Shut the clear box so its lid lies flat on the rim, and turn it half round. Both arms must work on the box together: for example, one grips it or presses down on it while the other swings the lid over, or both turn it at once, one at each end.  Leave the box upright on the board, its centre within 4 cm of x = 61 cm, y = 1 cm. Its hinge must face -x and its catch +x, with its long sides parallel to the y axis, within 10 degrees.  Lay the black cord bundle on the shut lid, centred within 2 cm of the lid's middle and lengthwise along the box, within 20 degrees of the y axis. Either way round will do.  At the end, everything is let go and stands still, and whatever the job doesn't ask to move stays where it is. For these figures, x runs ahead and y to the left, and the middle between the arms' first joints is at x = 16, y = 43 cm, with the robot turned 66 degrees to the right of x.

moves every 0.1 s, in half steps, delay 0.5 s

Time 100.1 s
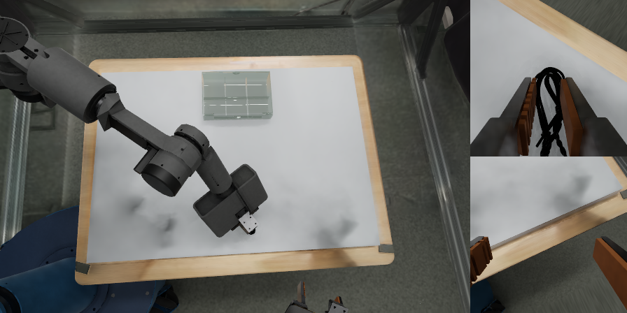C577 R545640218521582553593500463067 L515665246540579453423501437015

L500484504
L499492502
L499492502
L501494503
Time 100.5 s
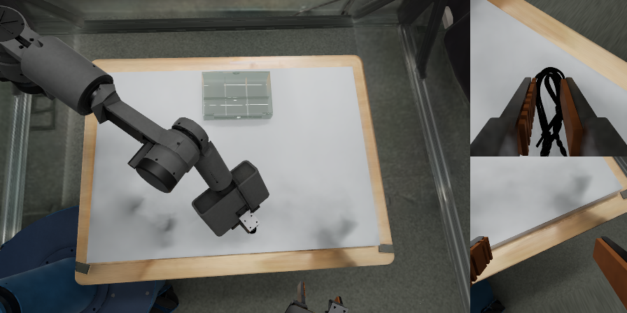C577 R545640218521582553593500463067 L515659247540579453422501437015

hold
hold
hold
L503502508500496500500
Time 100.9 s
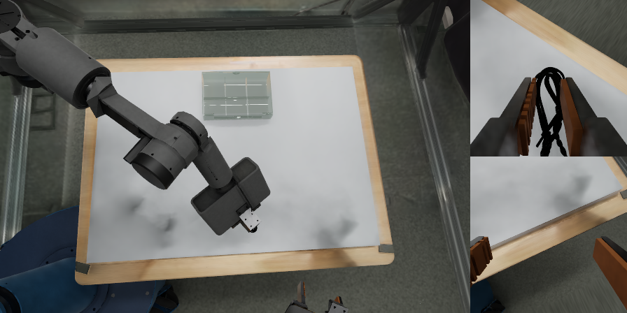C577 R545640218521582553593500463067 L515656247540579453422501437015

L508504533501488503500
L511508566503480504500
L513510597504472505500
L516510623504464505500
L512510639504458502500
